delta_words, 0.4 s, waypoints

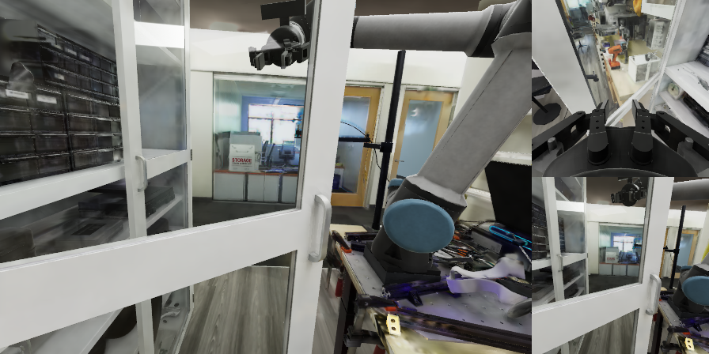R 4 -126 413, -20 49 -85, -97 4 25, 36. Camera 121, 1 20 98, 100 -6 0

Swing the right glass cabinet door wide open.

R left 109 down 100 away 79 tipaway 13 cw 13 tipright 9 open 1
